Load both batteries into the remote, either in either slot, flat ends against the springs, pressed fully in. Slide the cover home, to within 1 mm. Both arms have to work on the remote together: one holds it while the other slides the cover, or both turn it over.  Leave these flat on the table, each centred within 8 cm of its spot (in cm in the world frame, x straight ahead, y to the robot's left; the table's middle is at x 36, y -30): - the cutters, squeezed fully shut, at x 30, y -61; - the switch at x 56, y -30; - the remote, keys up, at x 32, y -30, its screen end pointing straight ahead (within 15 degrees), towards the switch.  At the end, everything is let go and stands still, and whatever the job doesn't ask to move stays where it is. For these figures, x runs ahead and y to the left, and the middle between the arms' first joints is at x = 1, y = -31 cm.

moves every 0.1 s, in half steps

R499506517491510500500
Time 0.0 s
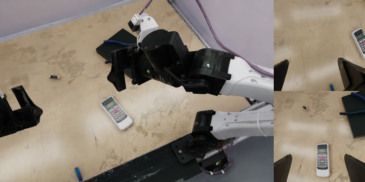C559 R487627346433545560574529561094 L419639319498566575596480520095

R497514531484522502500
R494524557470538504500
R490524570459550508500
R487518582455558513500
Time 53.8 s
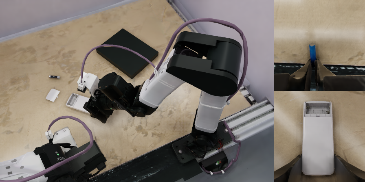C559 R457679344422556527532498595054 L452681285482594528588502548009

L503494503
L503494503
L505494504
L505494504
L505496504
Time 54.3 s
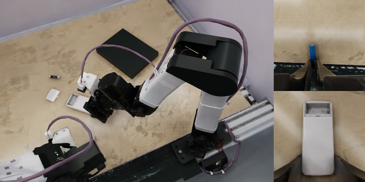C559 R457679344422556527532498595054 L452681285482594528588502548009

L505496504
L505498502
L504498502
hold
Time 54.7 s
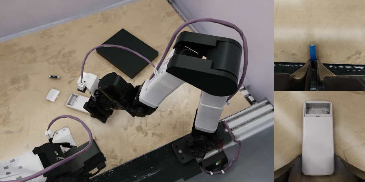C559 R457679344422556527532498595054 L452681286483594529588501548009

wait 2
L500466500
L500430500
L486414516494512499492
L469418525488522501492
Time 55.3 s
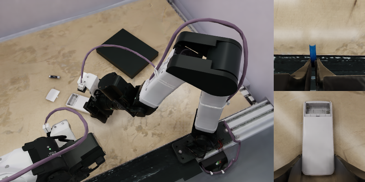C559 R457679344422556527532498595054 L454670289487594531588497547009

L432446553478538505492
L411466576469552510492
L415482602464566506492
L431492616464576502492
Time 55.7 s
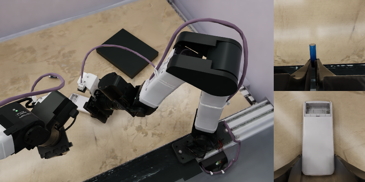C559 R457679344422556527532498595054 L440662304487596524593504536009

L455512625461584498492
L471524629462586496492
L492532635464584493492
L505536636465582491492
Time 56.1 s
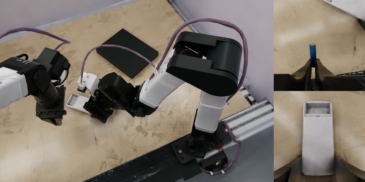C559 R457679344422556527532498595054 L435664327491599511600508503009

L514538616467572490492
L519538594469562491492
L518534557473548492492
L517528532475538493492
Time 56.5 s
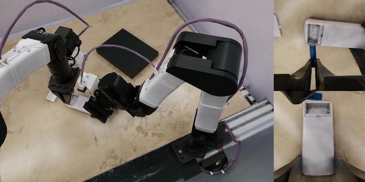C559 R457679344422556527532498595054 L438669346495600504597506475009

L508522506479524493492
L504516491483516494492
L503516484487508494492
L504514486490506493492
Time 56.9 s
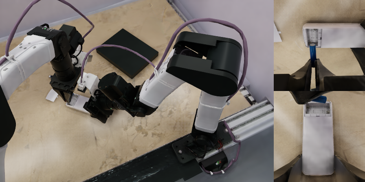C559 R457679344422556527532498595054 L438669347495600500595505468009

L506514492492504494492
L506516492492502494492
L505514494492502494492
L504514495494500495492
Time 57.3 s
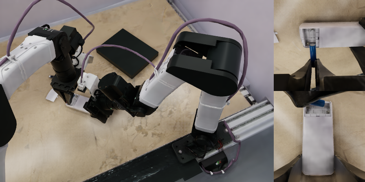C559 R457679344422556527532498595054 L439671346497600497594502466009

L503508499
hold
hold
L499496502
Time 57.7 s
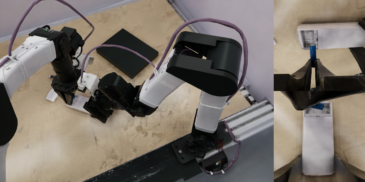C559 R457679344422556527532498595054 L439671346498600496594500467009

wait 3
L499510502
L498520504499498502492
L498528505
L498534505
L498534505499496502492
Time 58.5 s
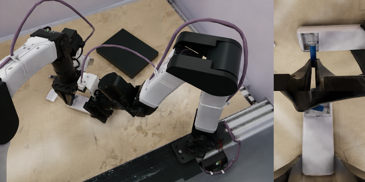C559 R457679344422556527532498595054 L439673346498600495594500467009

L500532509502496501492
L500530509504496500492
L499528506
L500528504504496500492
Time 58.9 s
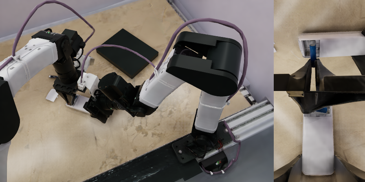C559 R457679344422556527532498595054 L439675348498600497594500467009

L500526504507496499492
L501522503506498501492
L501516503
L502504505
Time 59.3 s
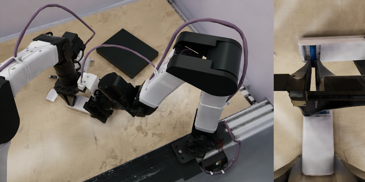C559 R457679344422556527532498595054 L439678348499600497594500467009

L501504503
L503504503
L501504503
L501504503
L501504503
L503504503
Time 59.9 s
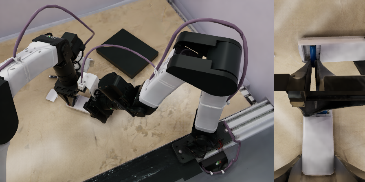C559 R457679344422556527532499595054 L439678348499600499595501468009

L503504503
L503504503
L502502505
L504502506
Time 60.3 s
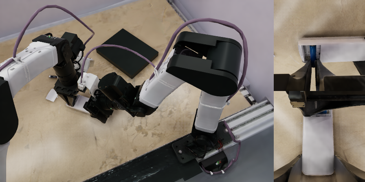C559 R457679344422556527532499595054 L439678348499600499595501468009

L504502506
L504502506
L502502505
L502502505
L502502505
L502500505
L500500504
L500500504
L500500504
hold
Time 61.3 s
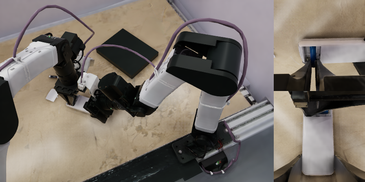C559 R457679344422556528532499595054 L439678348499600500595501469009

hold
L499500502500500500514
L500500500500500500509
L500500500500500500508
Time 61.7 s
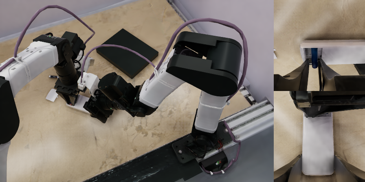C559 R457679344422556528533498595054 L439679349498600500595502469019

L502498496
L501496494
L501496494
L501480494
L501464494
L499448493
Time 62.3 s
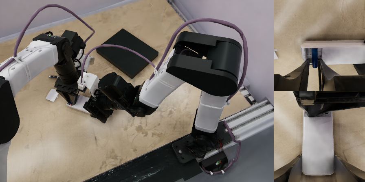C559 R457679344422556528533498595054 L439677350498600501595502469019

L496438485494502499500
L495450482493502501500
L496462480494502499500
L497486481494502499491
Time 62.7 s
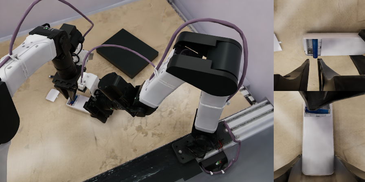C559 R457679344422556528533498595054 L439672350498600501595502469017

L497498481496502500491
L498504484496502498494
L498510486496502498490
L497514483496500500491
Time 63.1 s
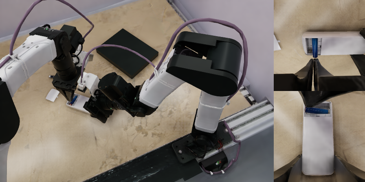C559 R457679344422556528533498595054 L439673350498600499595502469003

L498516486
L499514488
L499510488
L499506488
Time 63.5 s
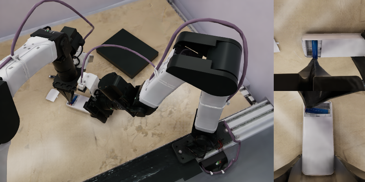C559 R457679344422556528533498595054 L439674350498600500595502469000

L499506488
L498506486
L499502488
L499498493
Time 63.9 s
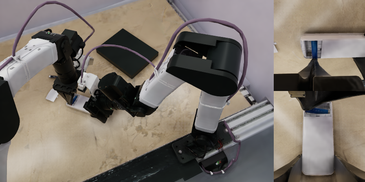C559 R457679344422556528533498595054 L438676348497600498595502469000

L501492498
L503492499
L503492499
L502492501
L500492500
L500492500
L500492500
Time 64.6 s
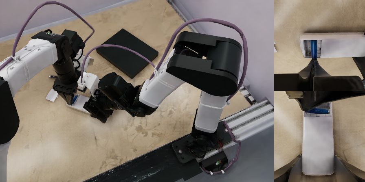C559 R457679344422556528533498595054 L438676348498600497595501469000

L501492503
L501496503
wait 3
L499512502
L499524502
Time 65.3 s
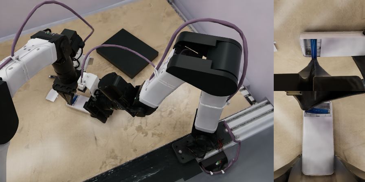C559 R457679344422556528533498595054 L438675348498600498595501469000

L499536502
L499542502
L499540502
L499540502
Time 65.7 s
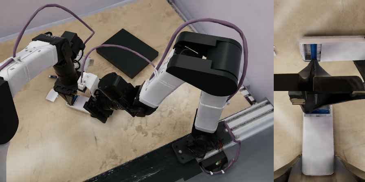C559 R457679344422556528533498595054 L439677348498600499595501469000

L498542499
L498546499
L498550499
L497554497
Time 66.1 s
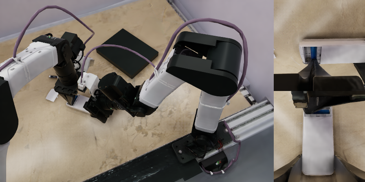C559 R457679345422556528533498595054 L439679349499600501595501469000

L497556497
L496550494493502501500
L496548494493502501500
L497548492493502501500
L497548492493500501500
L497548492493500501500
L497548492493500501500
L497548492493500501500
L497548492493500501500
L497554492493500501500
L497560492493500501500
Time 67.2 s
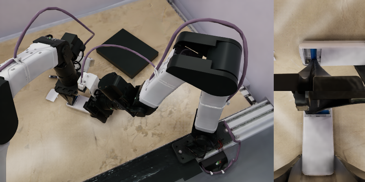C559 R457679345422556528533498595054 L439679349499600501595501468000

L497566492493500501500
L497570492492500503500
L496570494492500503500
L495570491492500503500
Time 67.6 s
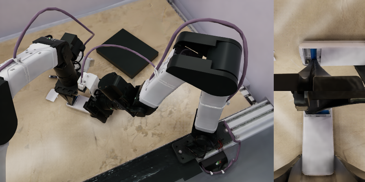C559 R457679345422556528533498595054 L439679349499600502595501468000

L496568494492500503500
L496568494492500503500
L496568494490500502500
L496568494490500502500
L496568494490500502500
L497568492490500502500
L496530494490500502500
L498492495490500502500
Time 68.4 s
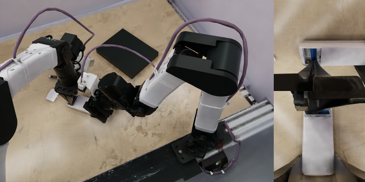C559 R457679345422556528533498595054 L439679349499600502595501468000

L498456495490500502500
L500422496492500503500
L492430503494514504514
L482450505493528506507
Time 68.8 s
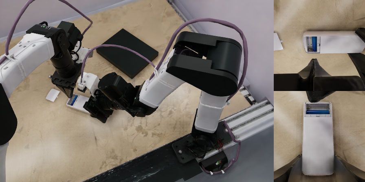C559 R457679345422556528533498595054 L439668351500600504594502466005

L465472519494550508508
L451486535496566509500
L440502552495576511508
L429518560494582513507
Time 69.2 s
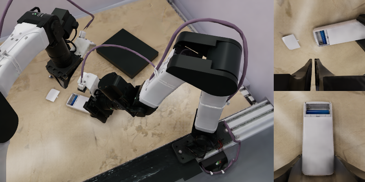C559 R457679345422556528533498595054 L435660357500600508581504441011

L426530563493584515511
L426532561495586515506
L430532563496588514510
R501502498 L433532566498590514506
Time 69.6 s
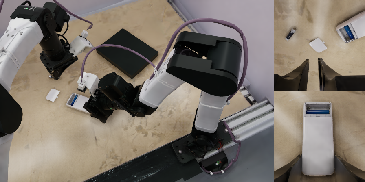C559 R457679345422556528533498595054 L426661367499599510552509415022

R501502498 L435540567499590513511
L436550565499590513507
L445562554497580512508
L456566550498572510500
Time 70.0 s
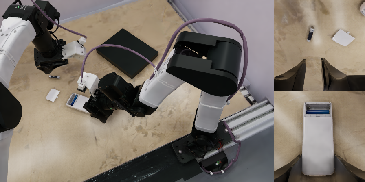C559 R457679345422556528533498595054 L417663375499599512516512402032

L473566541499558506505
R501502498 L485568528498546504500
R501502498 L492564514495530502500
L495546511497518501500
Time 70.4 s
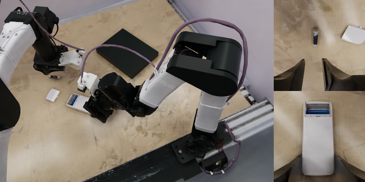C559 R457679345422556528533498595054 L415669378499599512494512401035

L495526511500510500500
L495526506
L495524502
L495522502
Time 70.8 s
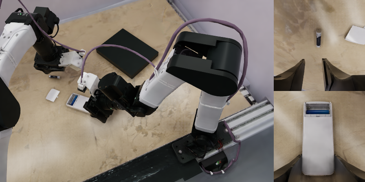C559 R457679345422556528533498595054 L415670379500599513491513401035

L494520499
L494520499
L496518498
L499518497
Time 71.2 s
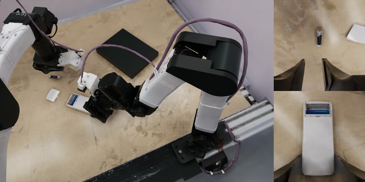C559 R457679345422556528533498595054 L414670379500599513491513401035

L502516496
L503514497
R501502498 L501508498
hold
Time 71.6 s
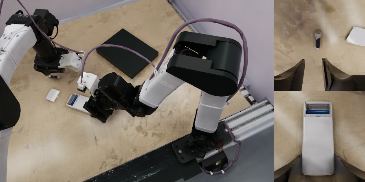C559 R457679345422556528533498595054 L414672379500599512491511401035

hold
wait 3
L498498495501480498500
L493498490500462496500
L488500484500434491500
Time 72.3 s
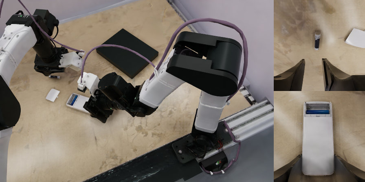C559 R457679345422556528533498595054 L414672378500599511498511401035

L481500478499412488500
L480500476499394487500
L480498476499386487500
L486494476499382487500
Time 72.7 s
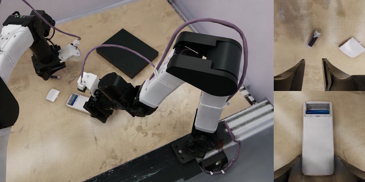C559 R457679345422556528533498595054 L412674375500599510542509410035

L494492480502380486500
L499490482500380485500
L502492486500380485500
L502490490500380485500
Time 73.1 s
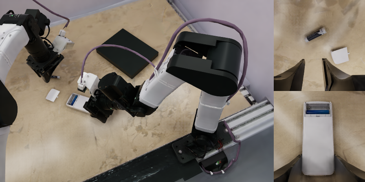C559 R457679345422556528533498595054 L411674373500600510582506443035

L505492494499378487500
L506492496499378487500
L508490501501378487500
L508490506501380487500
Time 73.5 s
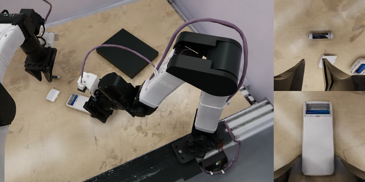C559 R457679345422556528533498595054 L412674372500600509600500494035

L507488510501380487500
L504488515501378487500
L504486521501378487500
L498486528501378487500
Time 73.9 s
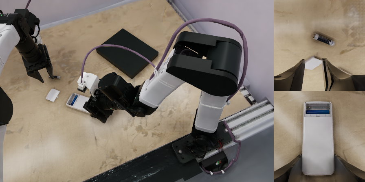C559 R457679345422556528533498595054 L413674373501600508589496546035

L497486531501378487500
L492488533499378487500
L490488533499378488500
L487488534500390489500
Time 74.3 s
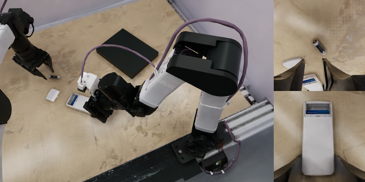C559 R457679345422556528533498595054 L412673377502600508552492585035

L486488531500400491500
L487488525501422494500
L487488520500436496500
L489490515501458498500
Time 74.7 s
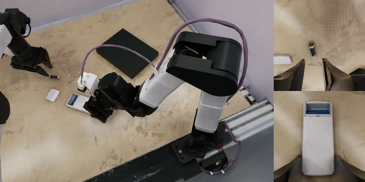C559 R457679345422556528533498595054 L411673380503600508519492598035

L489490510502472501500
L490490508501484503500
L489492506501488503500
L489490504501492503500
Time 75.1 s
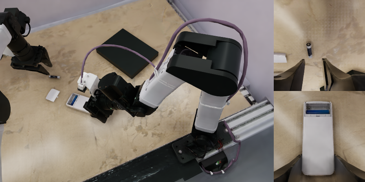C559 R457679345422556528533498595054 L411673381503600509512491599035

L490492502501492503500
L490492502501494503500
L492492503
L495492502
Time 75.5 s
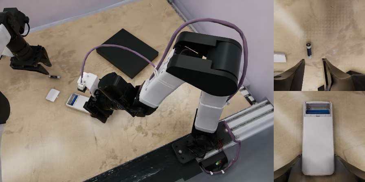C559 R457679345422556528533498595054 L410672381503600509509491599035

L497494503
hold
hold
hold
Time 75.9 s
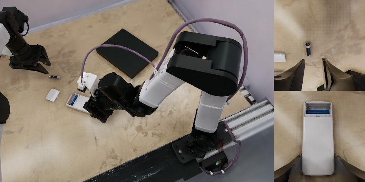C559 R457679345422556528533498595054 L410672382502600509509491599035

hold
hold
L500518496497504501500
L500532491
L499542487495506502500
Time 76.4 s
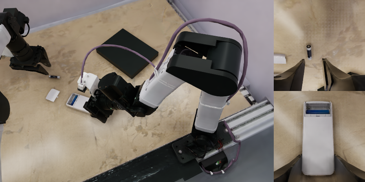C559 R457679345422556528533498595054 L410675380502600506509494599035

L499540487496506500500
L499512502504506500500
L500502509508506501500
L499502506508504501500
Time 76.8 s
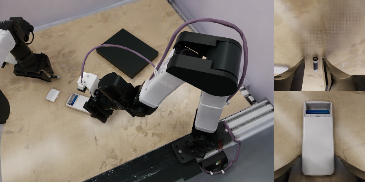C559 R457679345422556528533498595054 L410682379502600503510497599035

L498498504506504501500
L501498503506504501500
L500498504506504501500
L500502504506504501500
